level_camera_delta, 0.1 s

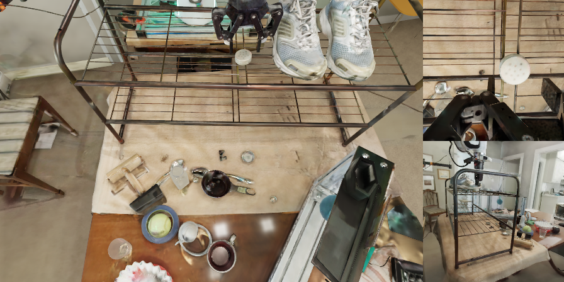R 77 377 437, 8 100 1, 100 -8 -2, 59. Camera 739, 0 89 45, 100 0 0

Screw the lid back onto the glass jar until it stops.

R501498509499500497499
